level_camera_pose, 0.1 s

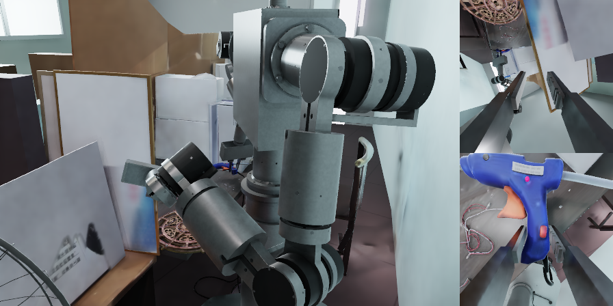R 17 618 1481, -15 94 32, 92 1 39, 27. L -188 345 813, -24 27 93, -94 -30 -16, 26. Base. Camera 704, 0 34 94, 100 0 0
R504655620485594532592501539027 L453586453476527593406470484026 B500500500

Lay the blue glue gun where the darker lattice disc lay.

R505654620486594532592501539000 L453586453476526593406470484025
